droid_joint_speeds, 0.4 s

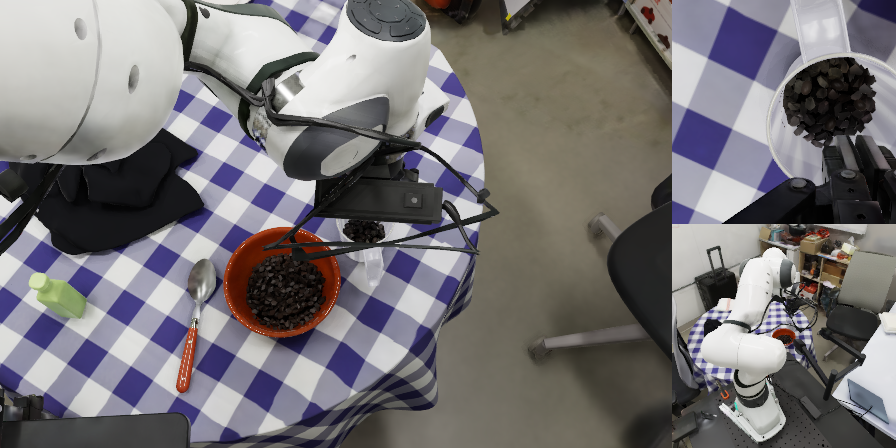R joints -45 56 -7 -83 8 139 -47, 448 -546 120, -1 1 -100, 14 99 1, 6. Camera 81 -487 822, 44 -2 -90, -6 -100 0

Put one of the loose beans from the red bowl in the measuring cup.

[-0.03, 0.17, 0.02, 0.08, 0.00, 0.10, -0.01, 0.99]
